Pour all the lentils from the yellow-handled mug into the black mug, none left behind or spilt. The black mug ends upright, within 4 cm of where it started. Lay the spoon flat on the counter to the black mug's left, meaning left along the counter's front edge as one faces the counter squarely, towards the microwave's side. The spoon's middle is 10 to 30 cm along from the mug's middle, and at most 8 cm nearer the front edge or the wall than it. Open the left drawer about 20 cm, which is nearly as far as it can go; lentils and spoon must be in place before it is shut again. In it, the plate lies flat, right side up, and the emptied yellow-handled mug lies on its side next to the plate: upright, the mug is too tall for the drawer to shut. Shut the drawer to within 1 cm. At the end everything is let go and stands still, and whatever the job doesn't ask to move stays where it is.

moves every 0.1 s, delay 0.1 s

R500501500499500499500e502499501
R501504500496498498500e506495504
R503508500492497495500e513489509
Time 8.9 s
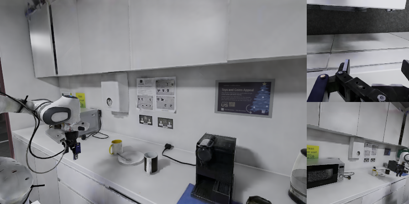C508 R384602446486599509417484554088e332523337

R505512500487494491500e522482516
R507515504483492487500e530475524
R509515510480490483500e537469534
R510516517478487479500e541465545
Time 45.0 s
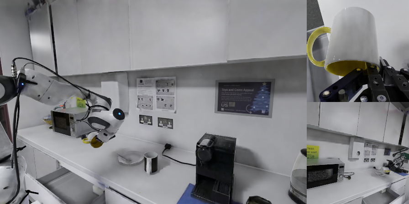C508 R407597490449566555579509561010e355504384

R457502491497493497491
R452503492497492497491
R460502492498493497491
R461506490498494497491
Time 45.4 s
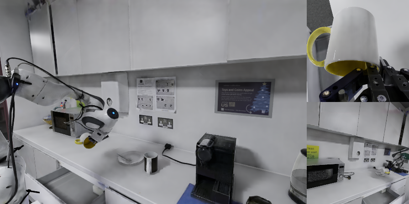C508 R396598489446568550575511566010e351505382

R461511488498494497491
R458516487498494497491
R466513489499496497491
R469518488500497496491
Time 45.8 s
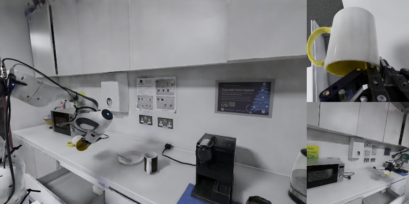C508 R385603487442569544570514570010e348505380

R472523487501499496491
R471529486502499496491
R477524487503499496491
R480527486504499495491
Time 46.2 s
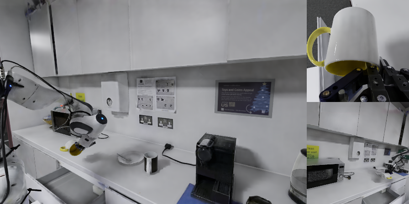C508 R375611483441569542569517570010e346505378

R483530485504499494491
R482535483504499494491
R485529486504499494491
R487531486505499493491
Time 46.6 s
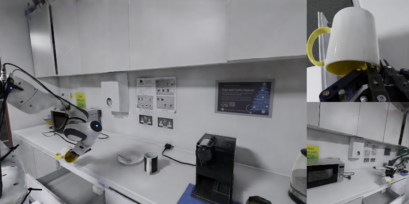C508 R370620480442570542570516570010e345505377

R488534488505499492491
R488540487505499491491
R490534489504499492491
R493538490503499491491
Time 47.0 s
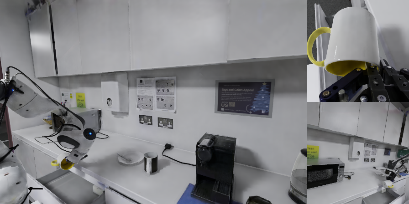C508 R366631476446571545572511569010e346505378

R496541492504500489491
R497547492504500487491
R498540492503499489491
R499542491502498488491
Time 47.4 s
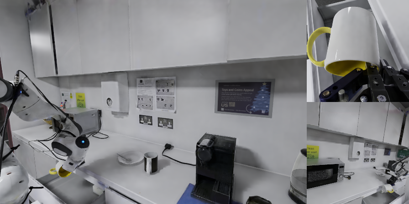C508 R364641475452574548574505567010e349505383

R501544493502499487491
R502550493502499485491
R501542493501498487491
R501543494500498487491
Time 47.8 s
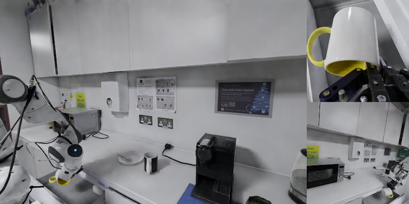C508 R363654473462577552577496564010e355505393

R503541497501498488491
R503536498500497489491
R503534496499496491491
R503531496498496492491
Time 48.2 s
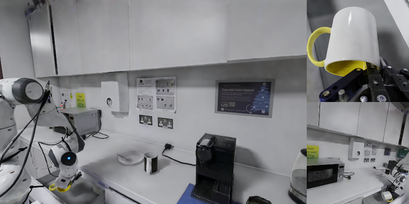C508 R363662473467578554578490562010e361507403

R504523496499496493491
R505521496499496493491
R506519495499496494491
R506517494498496494491
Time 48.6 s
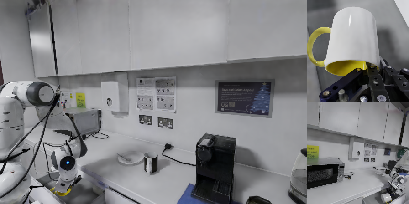C508 R363667474468578554578489562010e366510410

R506515494498496494491
R505514494498496494491
R505514493499496494491
R504514492498496495491
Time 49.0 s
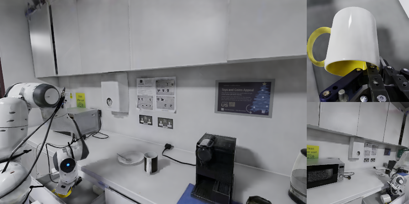C508 R363670474469578554578489562010e369512414

R504514492498495495491
R503512493499495495491
R503509493499495495491
R502506493499496495491
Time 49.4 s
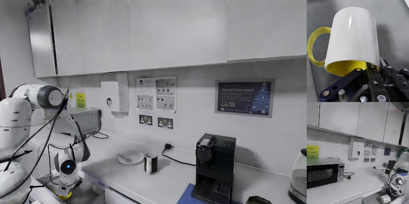C508 R364673474469579553578489562010e371513416

R502504493499496495491
R502503493499496495491
R502503492499495495491
R501503492499496496491
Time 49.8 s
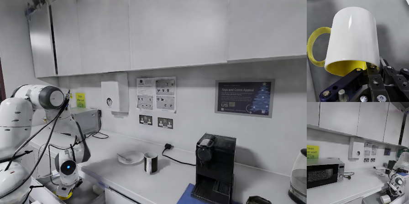C508 R364674474469579553577487563010e371513417

R501502493499497497491
R500501495
R500500496
R500500497
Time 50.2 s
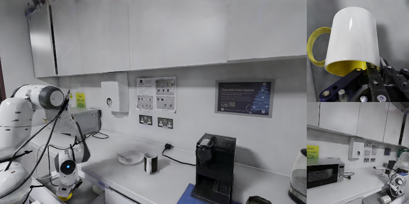C508 R364674473470580552575486565010e371513417

R500499497
R500499497
R500499497
R500499497
R500499497
R500499497
R500500498
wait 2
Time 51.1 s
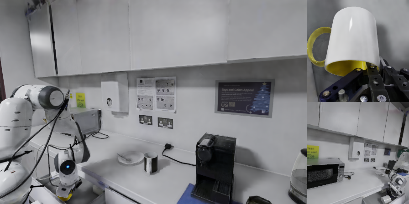C508 R364674472470580552575486565010e371513417

hold
hold
R500502501500500500514
R500504501
R500506501500500500511
